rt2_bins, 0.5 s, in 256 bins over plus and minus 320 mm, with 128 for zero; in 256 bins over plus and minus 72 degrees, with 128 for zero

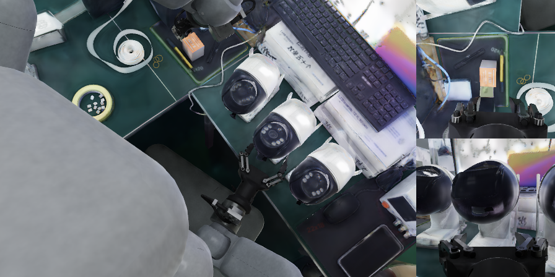R 386 -132 50, 99 4 -14, 4 -100 0, 89. L 495 217 162, 12 32 -94, -94 34 0, 54. Camera 104 -115 1075, 19 13 -97, 57 -82 0

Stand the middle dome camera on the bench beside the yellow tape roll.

0 149 126 127 128 124 112 0 128 128 128 128 128 128 98
